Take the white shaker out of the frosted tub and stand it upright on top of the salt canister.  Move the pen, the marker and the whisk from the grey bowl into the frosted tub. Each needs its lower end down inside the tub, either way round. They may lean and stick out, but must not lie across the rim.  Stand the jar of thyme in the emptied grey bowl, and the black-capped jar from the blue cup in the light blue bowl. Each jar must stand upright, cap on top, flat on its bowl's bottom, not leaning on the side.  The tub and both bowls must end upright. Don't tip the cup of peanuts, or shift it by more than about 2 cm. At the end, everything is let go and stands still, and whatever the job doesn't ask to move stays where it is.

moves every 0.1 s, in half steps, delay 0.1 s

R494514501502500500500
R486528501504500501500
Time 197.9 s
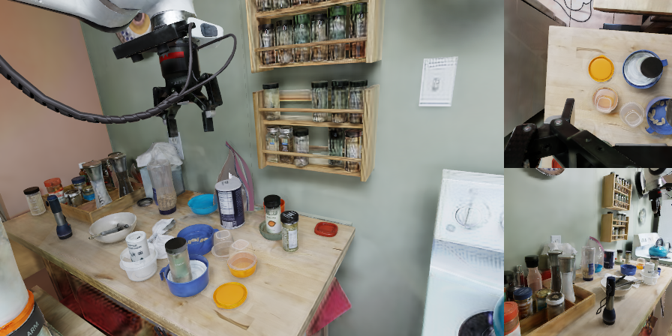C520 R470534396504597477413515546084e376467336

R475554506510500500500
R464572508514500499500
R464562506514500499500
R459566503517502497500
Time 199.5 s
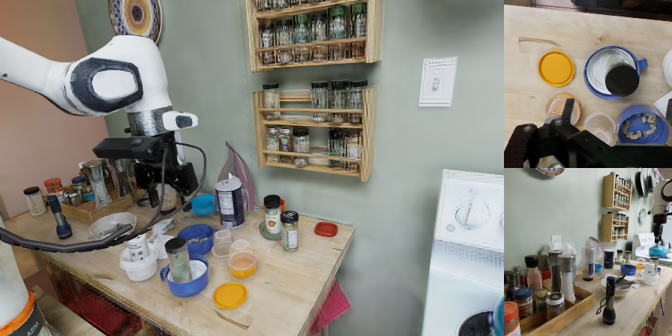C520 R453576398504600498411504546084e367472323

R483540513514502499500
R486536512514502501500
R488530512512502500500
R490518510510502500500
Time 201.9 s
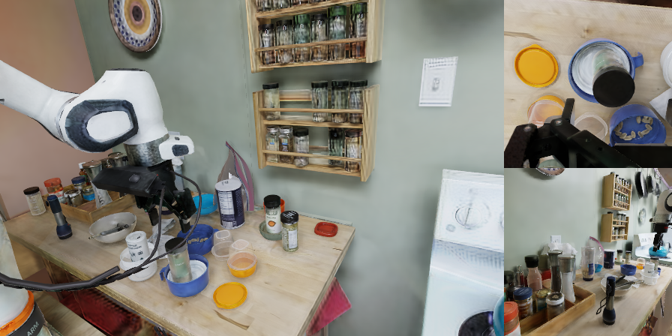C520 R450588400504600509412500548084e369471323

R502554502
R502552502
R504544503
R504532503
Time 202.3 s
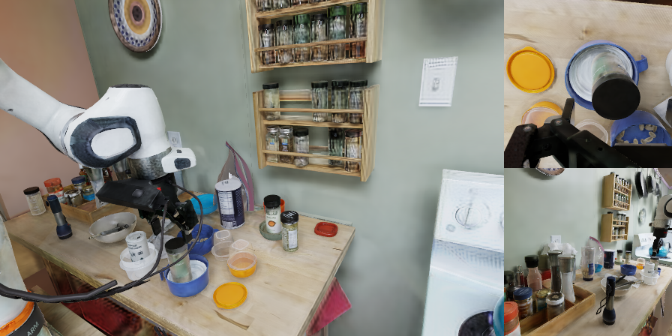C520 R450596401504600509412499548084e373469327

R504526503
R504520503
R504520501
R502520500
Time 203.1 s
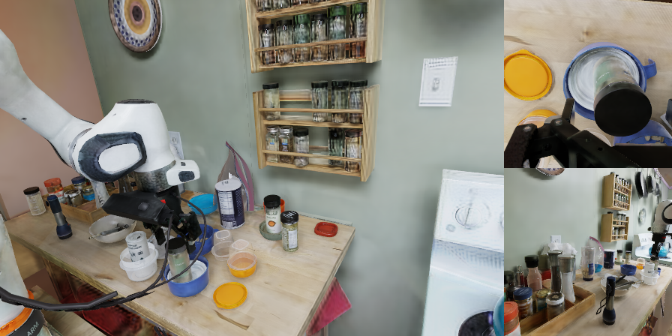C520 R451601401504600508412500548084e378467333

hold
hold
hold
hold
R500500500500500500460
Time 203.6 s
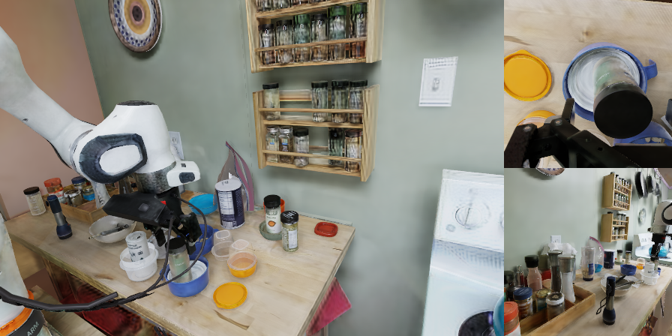C520 R451602401504600508412500548084e379467334

R500500500500500500460
R500500500500500500460
R500500500500500500460
R500498500500500500460
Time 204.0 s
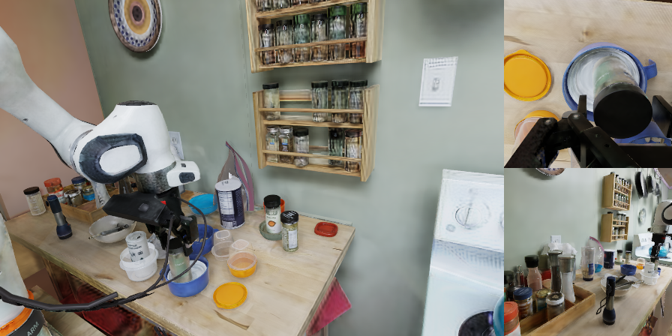C520 R451602402504600508412500548052e379467334

R500498500500500500460
R500500500500500500460
R500500500500500500460
R500500500500500500460
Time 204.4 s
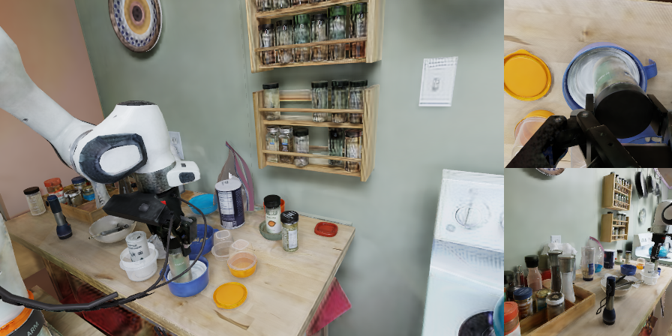C520 R451602402504600508412500548049e379467333

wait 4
R500484500
R500468500
R500436500
R500406500
R496386532
R489378559
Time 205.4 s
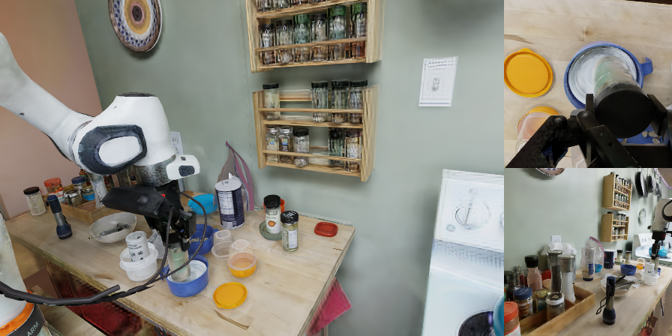C520 R451595402503600508412499547049e376468330

R483410584
R479446594
R479478596
R486494565494504501490
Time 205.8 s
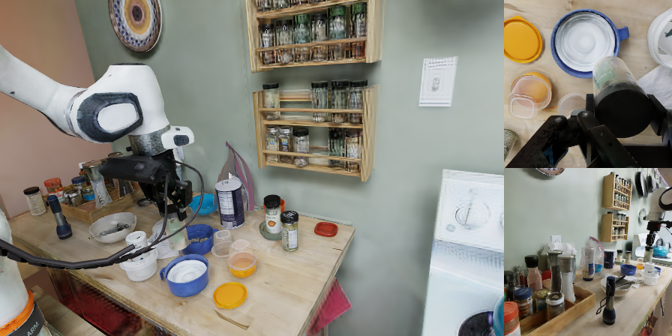C520 R448584415504599511411499546049e374469327

R493500570494504501490
R500502579496506501490
R499502595496506499490
R502500578496506499490
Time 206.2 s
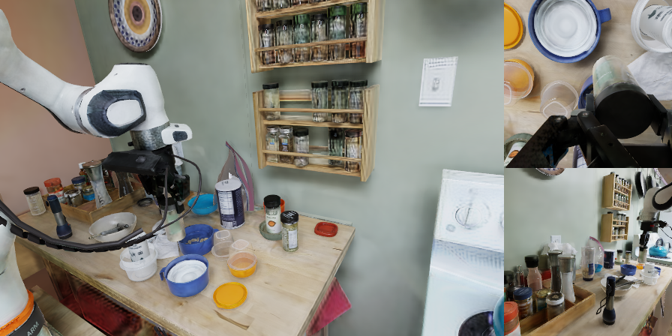C520 R445585425504599510411499545049e379467334

R501502582496506499490
R502504588
R502504600
R504502580
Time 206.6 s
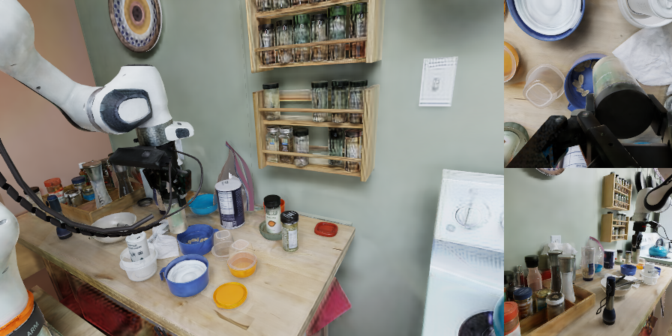C520 R444586435504600509411499546049e384465343

R505504584
R506504591
R506504603
R505502582
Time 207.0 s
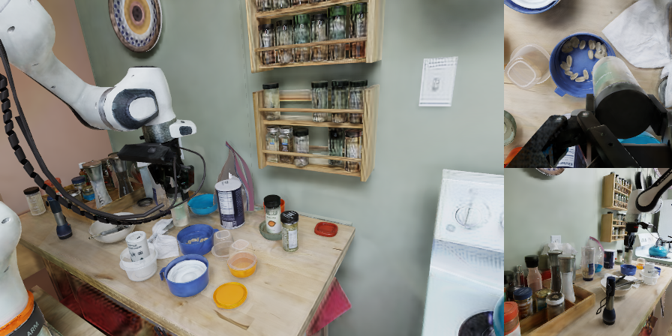C520 R444587446504600508411500546049e388465353

R507504587
R510504591
R510504603
R507502585
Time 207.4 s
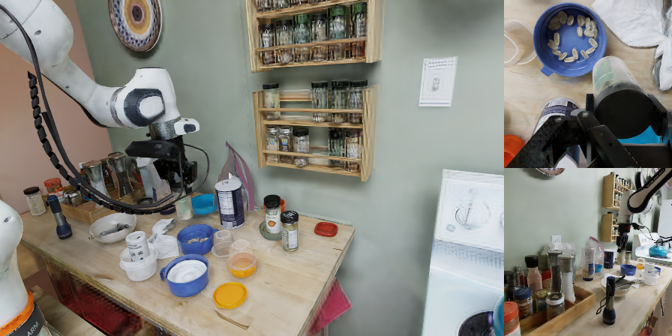C520 R445588457504600508411500546049e392466362

R509504587
R512504592
R514504602
R510502581
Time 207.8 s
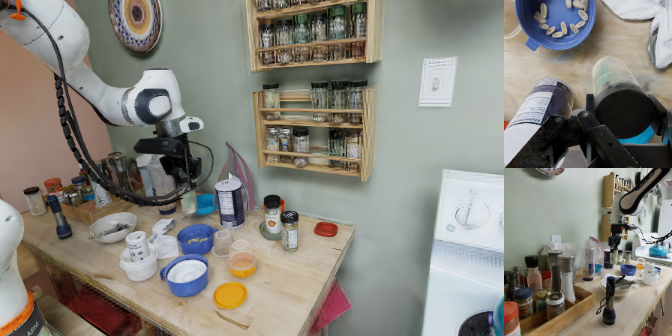C520 R446589469505599509411500546049e395468371

R511504583
R513504588498504502490
R514500592497504504490
R509498575497504504490
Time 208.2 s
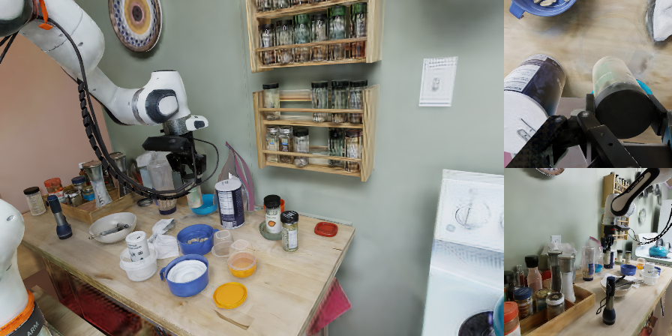C520 R448591480505599510411500545049e398471380

R508500569495506503490
R507498560495506503490
R506496556495506503490
R505496552498506502490
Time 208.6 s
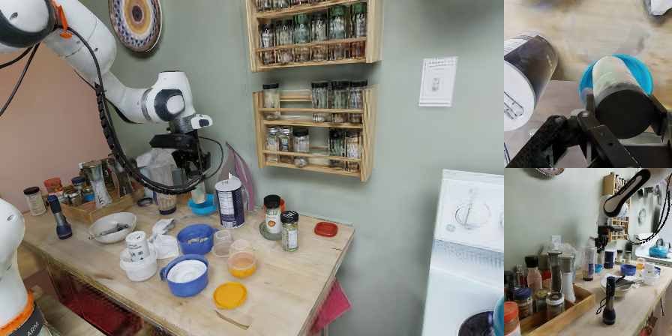C520 R450592489505599509411500545049e400475387

R502496543498506502490
R501494531497506504490
R499492526495504503490
R500492524495504503490
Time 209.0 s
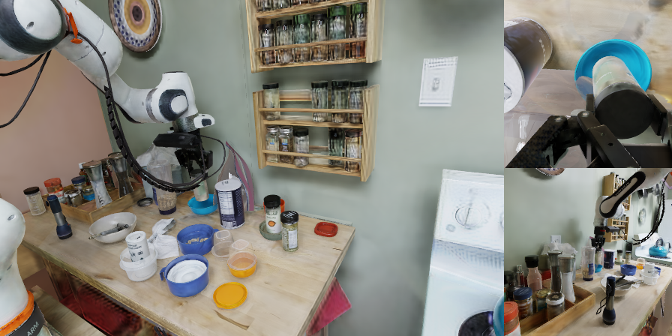C520 R451593493505599509411500545049e402477390

R499490526497504504490
R499492526498506502490
R498492524498506502490
R496492520497506504490
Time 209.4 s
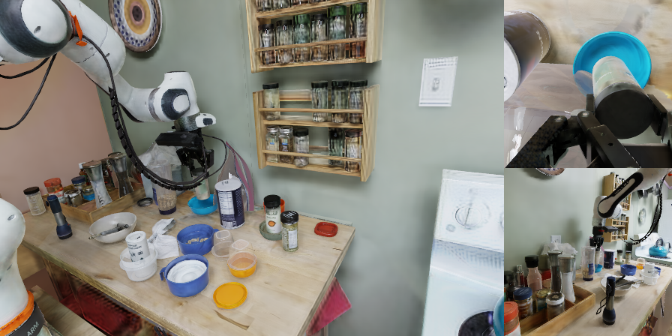C520 R451593496505599509411500545049e402478392

R496492513497504504490
R496490509497504504490
R495490507497504504490
R495490505497504504490
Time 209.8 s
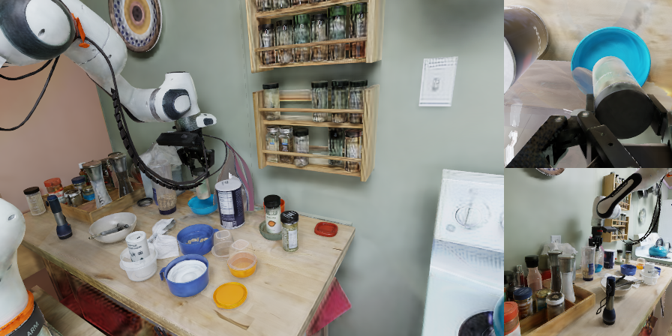C520 R452593497505599509411500545049e403479393

R495490505497504504490
R497490506
R499494504
hold
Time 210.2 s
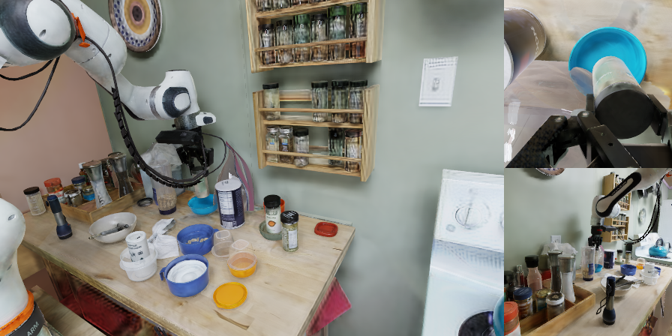C520 R451592498504600508411500546049e403479393

hold
R502502498
hold
hold
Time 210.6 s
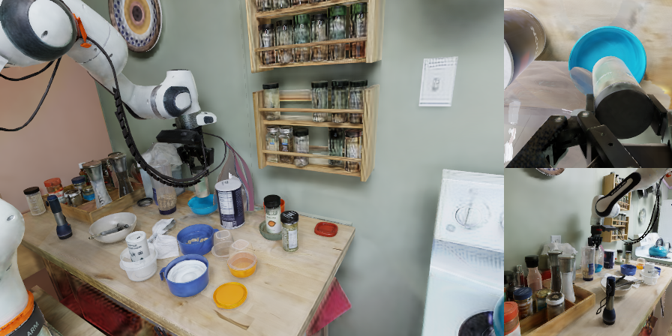C520 R451592498504600508412499547049e403479394

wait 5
R500516498
R500534498
R502548498
R502556498
R504554501
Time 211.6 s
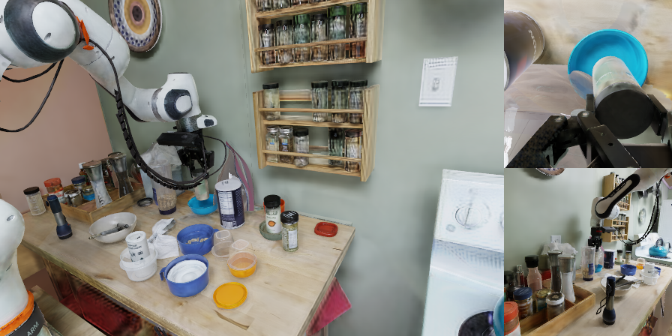C520 R451596497503600507412499547049e404481395

R502546500
R502530498
R500522498
R500520498
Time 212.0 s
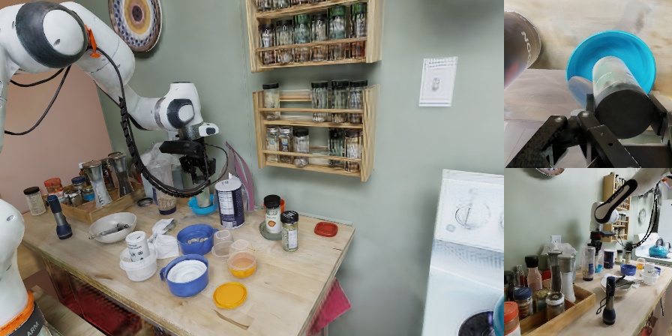C520 R451602498503600506412500547049e405483398

R500520498
R501524496
R499526496
R499524496
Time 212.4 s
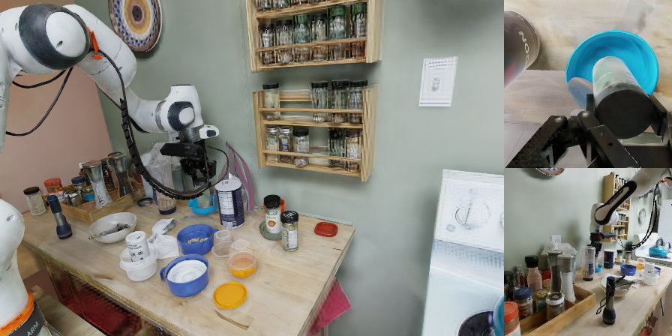C520 R451604498503600506412500547049e405483399

R499518496
R499512496
R499506496
R499504496
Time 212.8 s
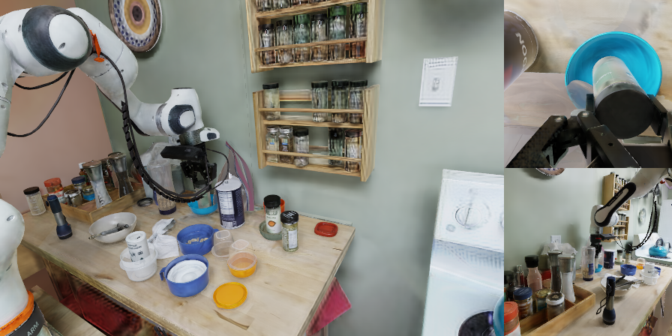C520 R451605498503600507412500547049e406484399

R499504496
R497502495
R497498495
R497496495
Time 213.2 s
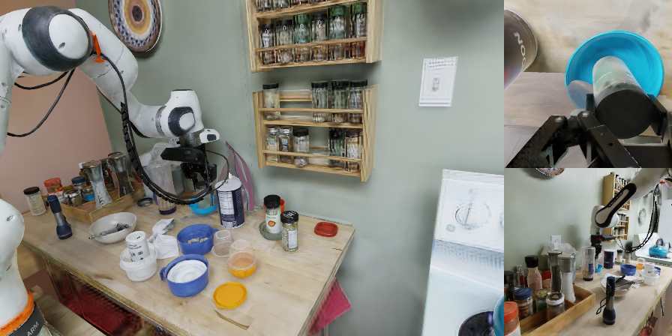C520 R452606498504600508412500547049e406484399

R497496495
R497496495
R498498498
hold
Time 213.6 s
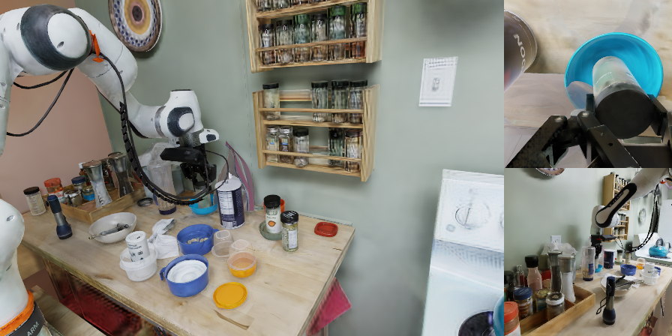C520 R451606497504600508412499547049e405483399

hold
hold
hold
R502498500498500500526
R500498500498500500526
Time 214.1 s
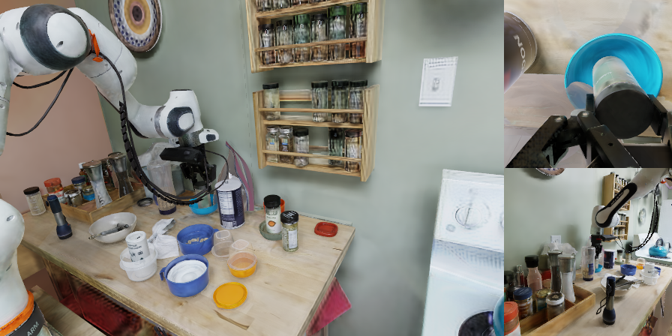C520 R451606497504600508412499547049e405483399

R500498500498500500526
R500500500498500500520
R500502498498500500511
R500504498
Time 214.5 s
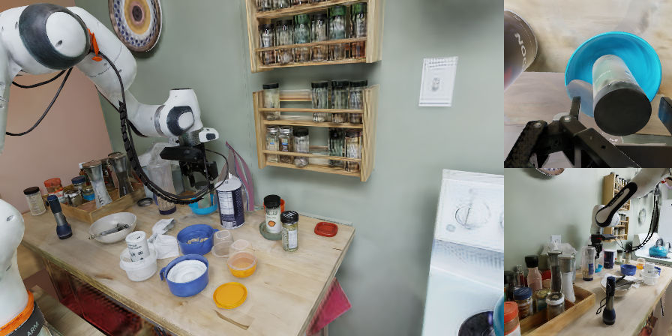C520 R451605498504600509412499547075e405483398

R500504498
R500504498
R500504500
hold
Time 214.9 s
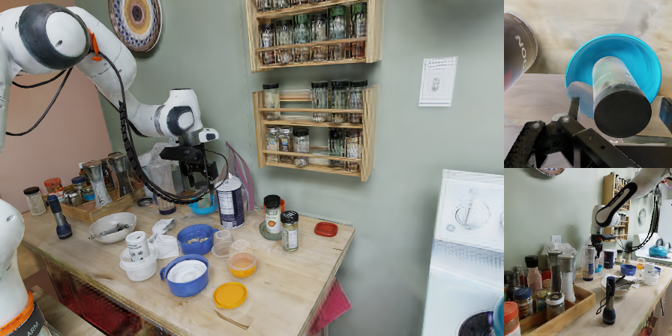C520 R451605497504600508412499547075e405483398

R502504502
R502502502
R502502502
R502488500
R500472500
R499438496498496500500
R496406491496494499500
R485386461496492499500
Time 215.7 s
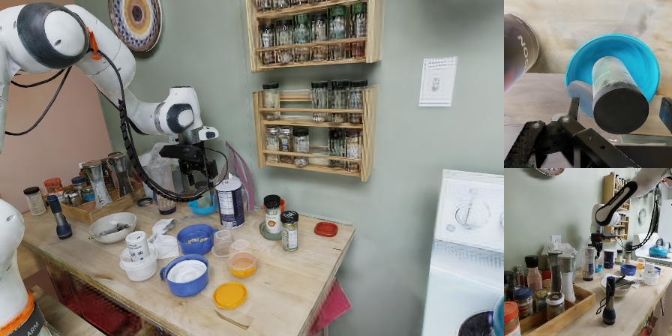C520 R451601497503600507412500547075e404481396

R474380432496488501500
R466412408496488501500
R460448393496490501500
R460476385496490501500
